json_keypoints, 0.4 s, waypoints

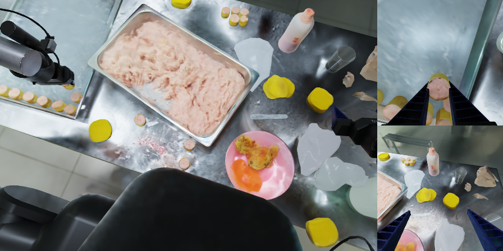R 444 -327 276, 80 20 -57, 24 -97 0, 103. L 363 524 45, 25 8 -97, 34 -94 1, 32. Camera 133 -2 807, 27 9 -96, 31 -95 0
{"right": {"points": [347.8, -351.1, 344.4, 428.5, -266.9, 276.5, 458.6, -386.6, 276.0]}, "left": {"points": [333.8, 513.9, 161.0, 372.2, 498.9, 45.3, 354.6, 548.1, 44.9]}}

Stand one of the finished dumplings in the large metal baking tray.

{"left": {"points": [335.0, 516.8, 138.1, 376.6, 493.6, 22.3, 352.3, 561.0, 22.2]}}
